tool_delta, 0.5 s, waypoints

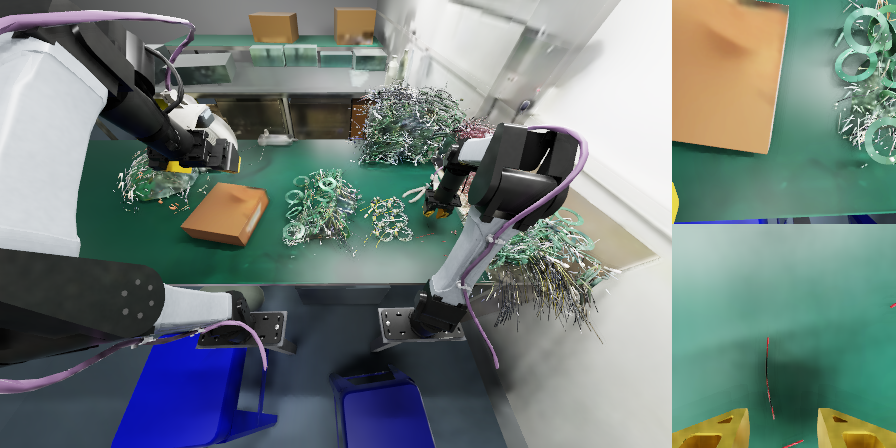R 352 512 435, 5 100 -1, 98 -5 -20, 25. L -275 255 348, 2 90 44, 100 -1 -1, 93. Camera 552, 1 80 61, 100 -1 0

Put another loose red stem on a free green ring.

R495496536505498498501 L500500500
